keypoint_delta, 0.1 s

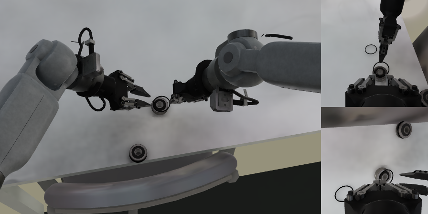R 26 1041 435, -43 90 10, -90 -42 -10, 1. L -32 1022 431, 67 74 7, 11 0 -99, 25. Camera 1083, 0 93 38, 100 0 0

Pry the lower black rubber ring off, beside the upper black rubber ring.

R495496501493496501502500502 L500500499501500505502500496
